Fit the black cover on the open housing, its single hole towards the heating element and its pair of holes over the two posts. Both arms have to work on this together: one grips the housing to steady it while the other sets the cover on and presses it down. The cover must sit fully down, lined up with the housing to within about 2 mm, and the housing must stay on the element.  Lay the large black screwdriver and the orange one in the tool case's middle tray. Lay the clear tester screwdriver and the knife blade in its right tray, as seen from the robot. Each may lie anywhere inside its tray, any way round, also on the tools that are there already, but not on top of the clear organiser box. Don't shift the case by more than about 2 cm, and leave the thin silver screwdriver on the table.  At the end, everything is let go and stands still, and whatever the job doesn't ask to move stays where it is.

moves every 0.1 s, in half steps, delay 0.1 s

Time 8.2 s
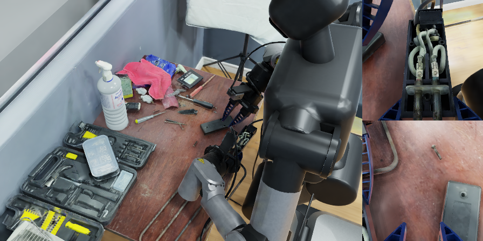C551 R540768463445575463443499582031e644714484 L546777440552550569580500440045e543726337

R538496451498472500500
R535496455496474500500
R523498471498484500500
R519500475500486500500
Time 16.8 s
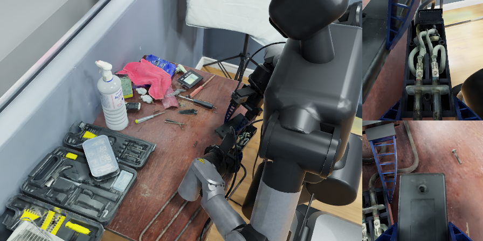C551 R543767457448574457436499577045e645713486 L546777440552550569580500440045e543726337

R521500479498486500490
R515502482498488498490
R517502479498486498490
R517502481500486500490
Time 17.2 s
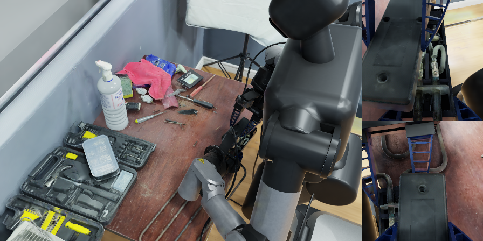C551 R548767452454574451427500569045e645711489 L546777440552550569580500440045e543726337

R517502485500490500490
R512502486498492500490
R510500486498494500490
R508502490500494500490
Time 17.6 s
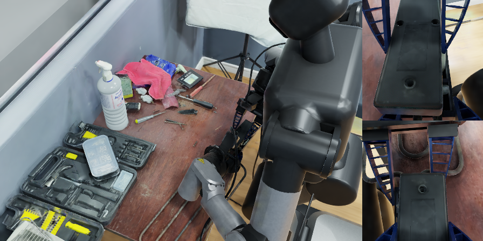C551 R550767449457574448423500564045e645710490 L546777440552550569580500440045e543726337

R508502490500494500490
R508502492500494500490
R508502492500494498490
R506500494
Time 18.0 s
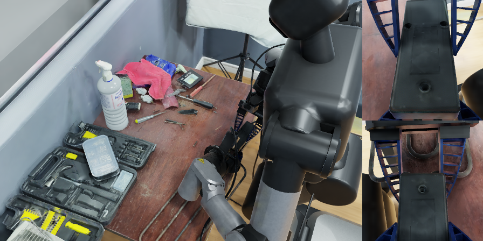C551 R552767448459574447421500561045e646710491 L546777440552550569580500440045e543726337

Re500494512
Re500494512
hold
hold
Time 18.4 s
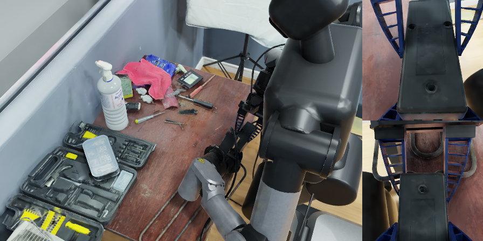C551 R552768447460574446420500560045e645710492 L546777440552550569580500440045e543726337

hold
R500502504
R502504506
R502506510
R502508506
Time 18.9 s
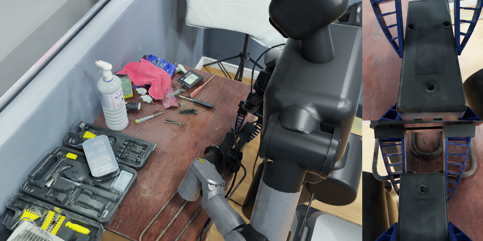C551 R552768447460574446420500560045e645709493 L546777440552550569580500440045e543726337

R500510504
R500510502
R500510500
R500512498
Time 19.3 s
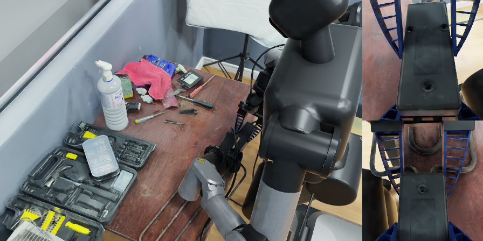C551 R552770448460574446420500560045e645709493 L546777440552550569580500440045e543726337

R500512498
R500512498
R500512500
R502512498
